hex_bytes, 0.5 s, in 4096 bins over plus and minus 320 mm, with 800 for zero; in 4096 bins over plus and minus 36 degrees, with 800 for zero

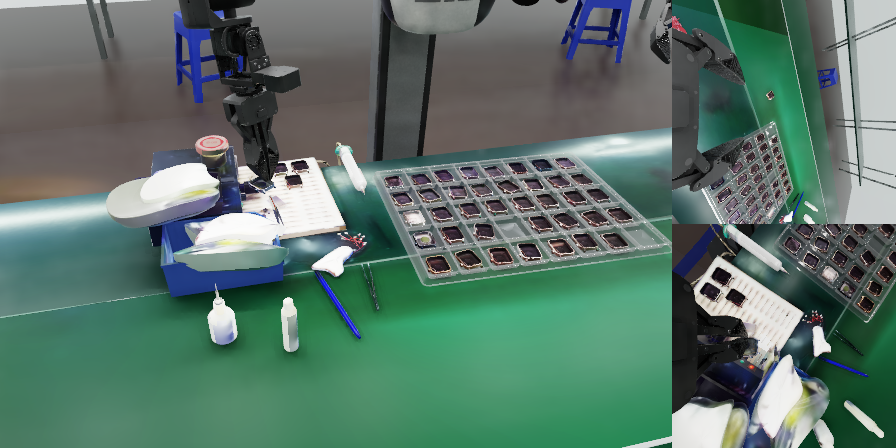R -133 554 896, 15 98 -13, -67 0 -74, 2. L 724 403 1068, -10 59 -80, -99 2 15, 92. Camera 650, 0 60 80, 100 0 0

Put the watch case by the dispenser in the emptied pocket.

81D7FE756800800800FFF800800800800800800000
